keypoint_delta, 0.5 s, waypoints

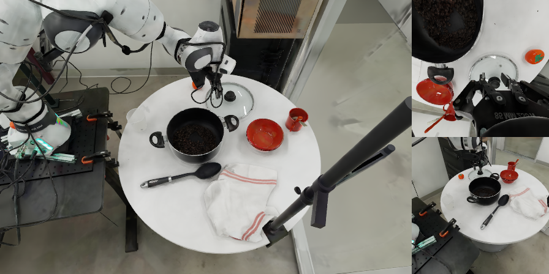R 47 815 752, 10 99 2, -34 1 94, 50. Camera 939, 0 85 53, 100 0 0

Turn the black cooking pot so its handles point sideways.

R385470423469501497480500491
